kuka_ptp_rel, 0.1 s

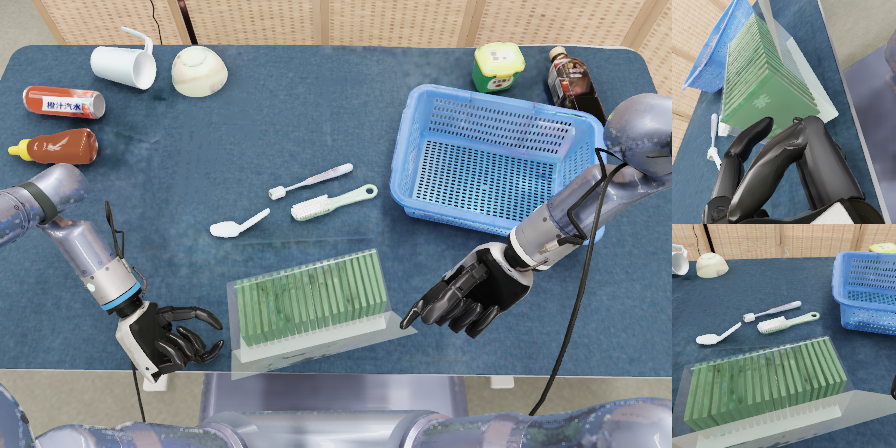R joints 88 -38 -16 -111 3 -44 20, 167 -106 221, -25 97 8, 19 13 -97, 90, tips -38 79 130, -49 152 135, -46 76 90, -56 72 72, -63 75 50. L joints -46 -90 -28 -46 -137 90 82, 199 167 61, 35 -85 -39, -71 3 -70, 19, tips 21 96 109, 46 113 133, 39 78 82, 46 78 64, 56 80 46. Camera -2 -6 795, 47 -1 -88, -2 -100 0

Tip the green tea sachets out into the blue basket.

R: PTP_REL {A1 1.89, A2 -2.68, A3 -1.49, A4 1.54, A5 -0.43, A6 -1.38, A7 3.40}
R: GRIP(95.8)
L: GRIP(16.4)
